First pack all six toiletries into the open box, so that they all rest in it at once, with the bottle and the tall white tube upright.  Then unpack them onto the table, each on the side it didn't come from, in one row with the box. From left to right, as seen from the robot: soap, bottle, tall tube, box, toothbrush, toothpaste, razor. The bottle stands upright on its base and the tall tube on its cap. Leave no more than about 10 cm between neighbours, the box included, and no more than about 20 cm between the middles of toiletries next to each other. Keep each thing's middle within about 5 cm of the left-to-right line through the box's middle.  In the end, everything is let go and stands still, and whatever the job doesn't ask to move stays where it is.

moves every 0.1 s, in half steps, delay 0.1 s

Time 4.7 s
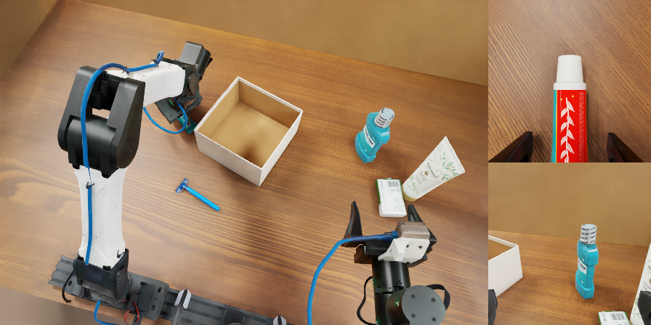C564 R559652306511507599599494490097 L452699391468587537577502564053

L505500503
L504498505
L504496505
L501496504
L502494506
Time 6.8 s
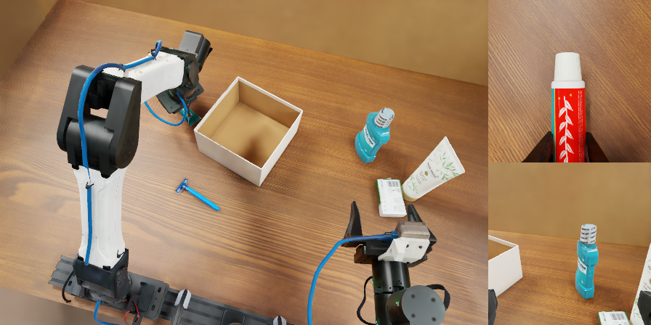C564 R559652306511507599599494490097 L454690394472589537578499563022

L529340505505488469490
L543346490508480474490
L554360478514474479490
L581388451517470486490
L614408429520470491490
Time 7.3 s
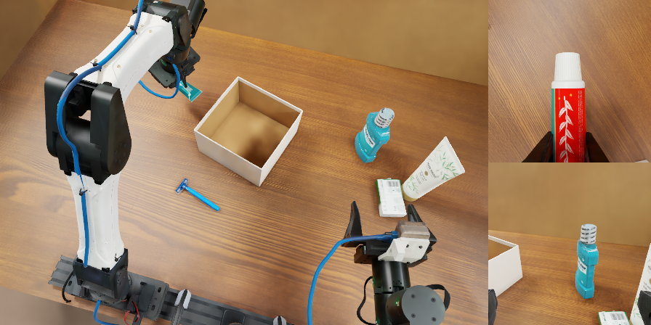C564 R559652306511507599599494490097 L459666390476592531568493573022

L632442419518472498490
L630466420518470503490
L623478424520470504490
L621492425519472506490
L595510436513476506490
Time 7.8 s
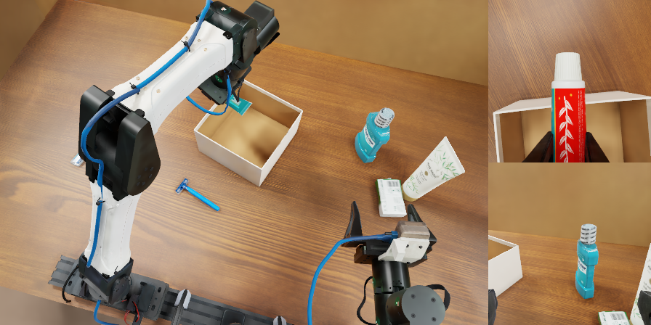C564 R559652306511507599599494490097 L487659371471590533561491579022

L572518449508482506490
L531532473504488507490
L503548489501494508490
L492538494499498509490
L489528493499500509490
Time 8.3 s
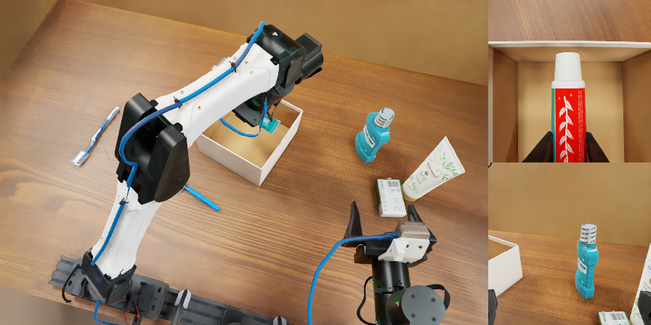C564 R559652306511507599599494490097 L496665365466589531557493582022

L494514494500502506490
L494512494500502506490
L494508494
L494508496
L495504497
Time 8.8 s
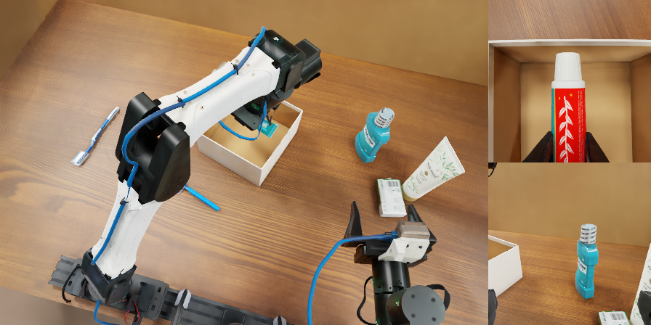C564 R559652306511507599599494490097 L495667364465588531557494582022

hold
hold
hold
hold
L503498497
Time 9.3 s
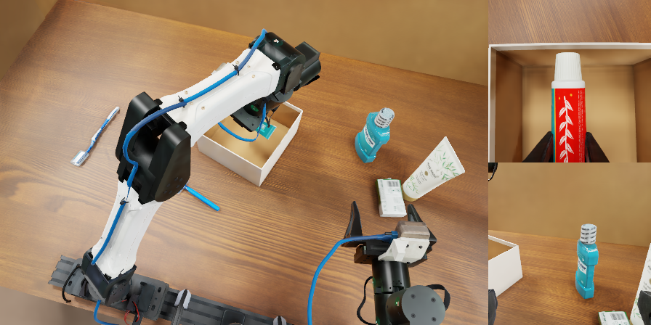C564 R559652306511507599599494490097 L494667364463588531557495582022

L503498497
L503498497
L502496499
L502496499
L502496499
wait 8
L502522499498500501490
L501550497495500504490
L492580501489498506490
L482600504483498507490
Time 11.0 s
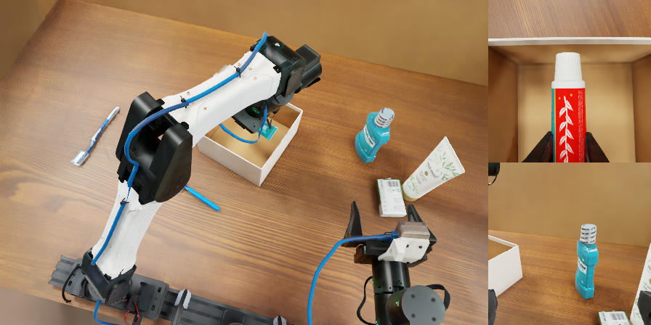C564 R559652306511507599599494490097 L496671365464588532557493582022

L482614504482498508490
L483626499478498511490
L480620498480498511490
L482612497484498509490
L482592497487498506490
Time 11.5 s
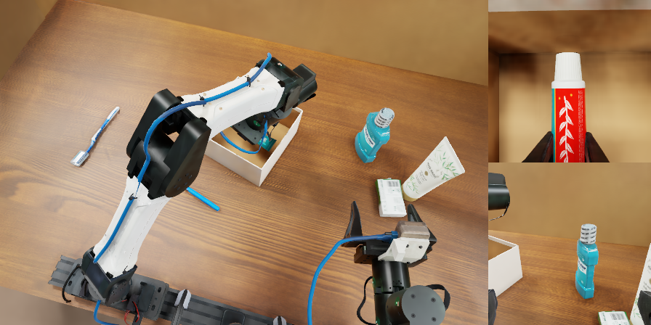C564 R559652306511507599599494490097 L496688366463588528557497582022

L480580496487498506490
L485564494492500507490
L493554492494500508490
L491546490494500508490
L487540494494500508490
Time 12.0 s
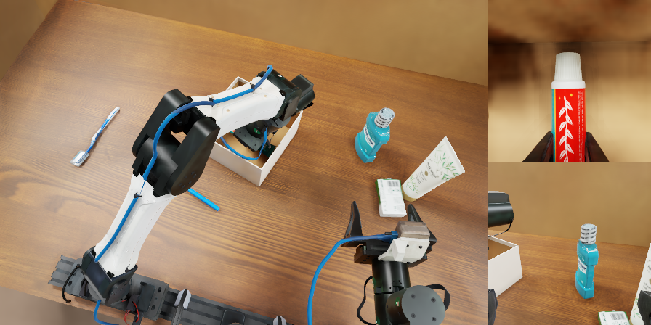C564 R559652306511507599599494490097 L497694366463589528557497582022

L487538494494500508490
L487536494494500508490
L487536492494500508490
L487536492494500508490
L487530494494500508519
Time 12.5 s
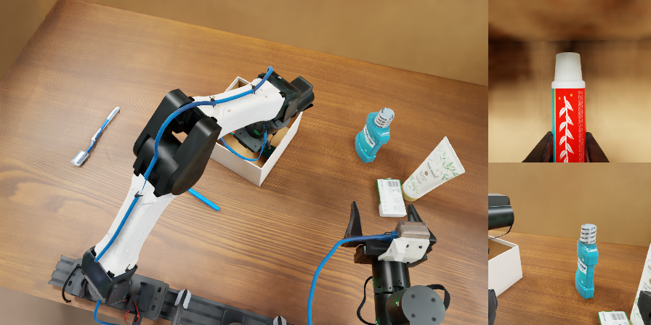C564 R559652306511507599599494490097 L496696365462588528557499582022

L492516496497500505519
L496504499499500503513
hold
L511462507502500493500
L522424516506500485500
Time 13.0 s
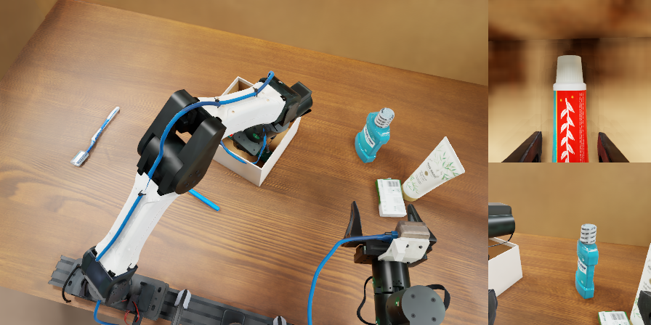C564 R559652306511507599599494490097 L495698365460588527557501582040

L525392517507502483500
L527368519510502480500
L518334503508502479500
L511310490505502477500
L500328454501504479500
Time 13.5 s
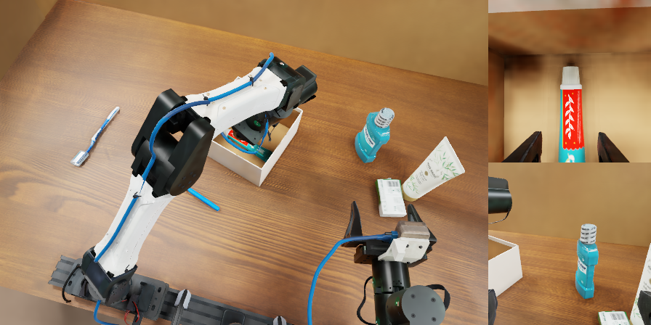C564 R559652306511507599599494490097 L495679364460588525557502582040

L490360425498504480500
L468408388496504480500
L446450366494500481500
L433494358492498482500
L432522360494496481500
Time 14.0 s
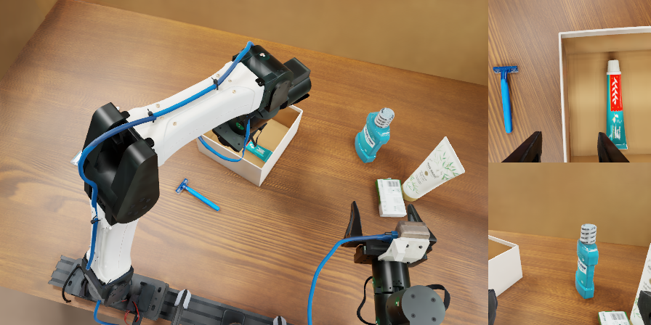C564 R559652306511507599599494490097 L485663344467591525559500580040

L437558384494494487500
L443580407495492491500
L469580449494494496500
L491568478493496498500
L509534495496498495500
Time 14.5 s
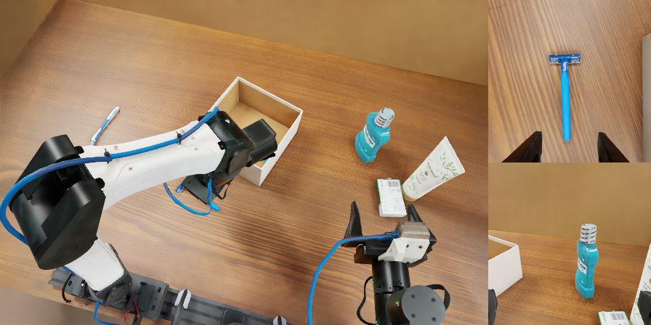C564 R559652306511507599599494490097 L474679328468592523558500582040

L506516492
L504504492
L506500494496500495500
L506500494496500495500
L506500494496500495500
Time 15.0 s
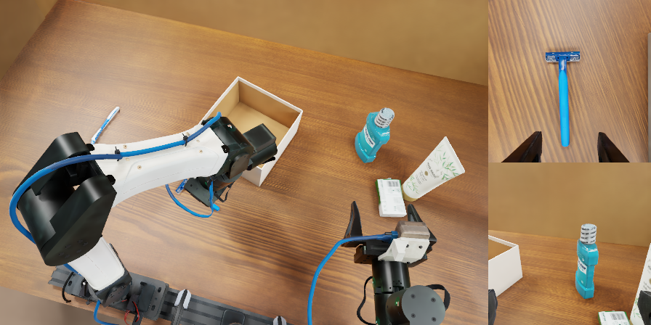C564 R559652306511507599599494490097 L474681328468592522558501582040

L504500494
L503498495
hold
L502496499
L500496500
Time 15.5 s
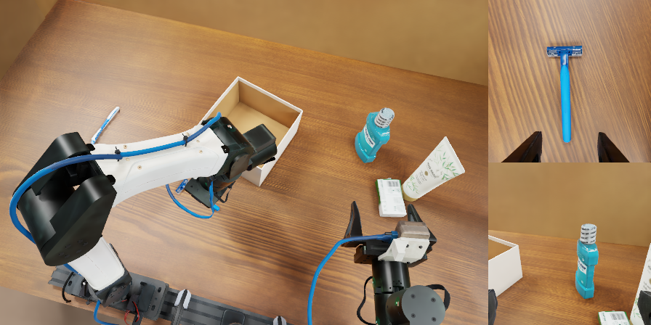C564 R559652306511507599599494490097 L475681327469593520558502582040

L501496502
L501496502
L501496502
L501496502
hold
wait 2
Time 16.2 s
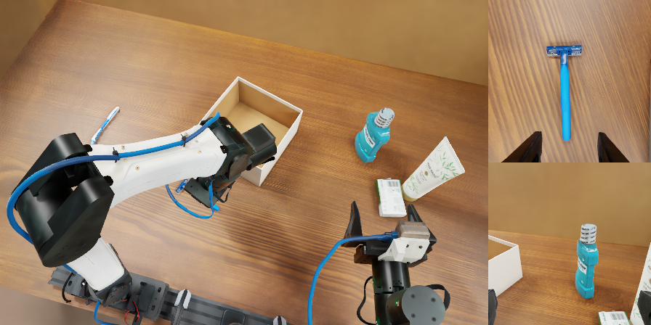C564 R559652306511507599599494490097 L475681327470593520558501582040

hold
L485518505499500503500
L471538507497500505500
L460562507496500506500
L458574507496498508500
L461568510499500509500
L464560514499500511500
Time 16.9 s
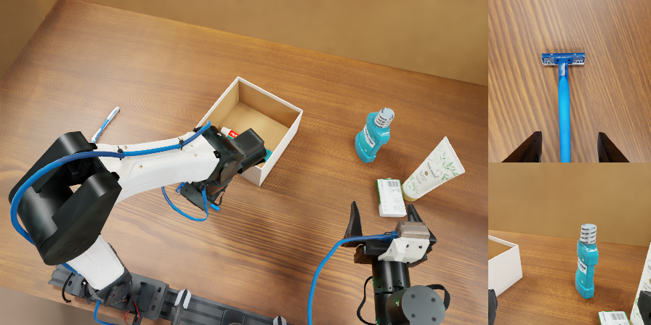C564 R559652306511507599599494490097 L471691329472594521557499582040

L469548514499500511500
L474540511499500511500
L485532501496502508500
L494528494496502506500
L496522495
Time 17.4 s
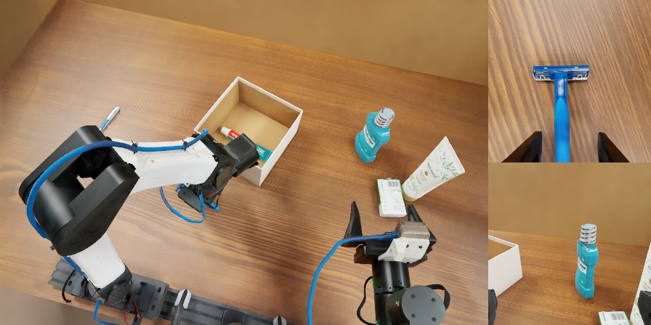C564 R559652306511507599599494490097 L470697331471593522557498582040

L494518494496500506500
L492516494496500506500
L492514494
L492514494496500506500
L492514494496500506500
L492512496
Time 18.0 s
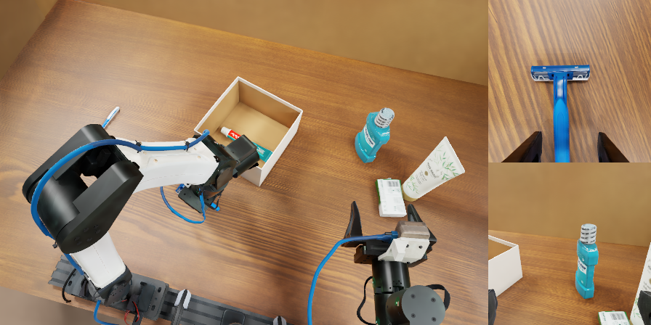C564 R559652306511507599599494490097 L469699330470593521557500582040

L495506497
hold
hold
hold
R506502506484500495469 L500500500500500500460
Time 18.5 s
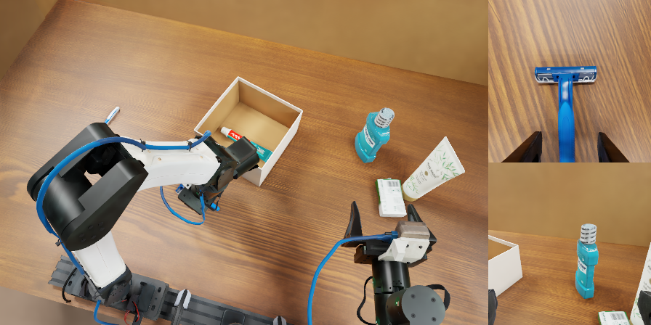C564 R559652306511507599599494490097 L469700330469593520557501582040

R513506513469500489469 L500498500500500500460
R524506522448504483485 L500498500500500500486
R530496528438504478500 L500498500500500500491
R538496534431508476500 L500498500500500500491
R547498533431514474500 L500500500500500500491
